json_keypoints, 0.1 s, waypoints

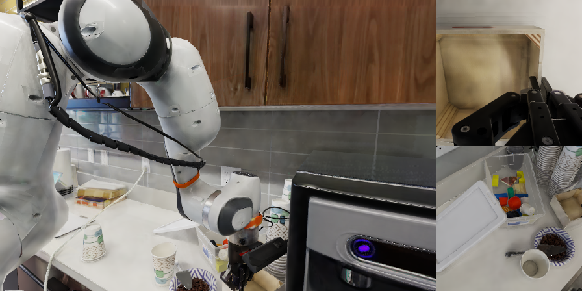R 440 -181 77, 2 1 -100, -95 30 -1, 5. Camera -63 -418 548, 84 53 -11, 53 -85 2
{"arm": {"points": [437.5, -181.7, 196.7, 451.7, -184.4, 77.0, 427.7, -176.8, 76.6]}}

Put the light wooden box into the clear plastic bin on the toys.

{"arm": {"points": [419.3, -173.3, 270.3, 429.0, -177.1, 150.3, 409.8, -171.4, 150.3]}}
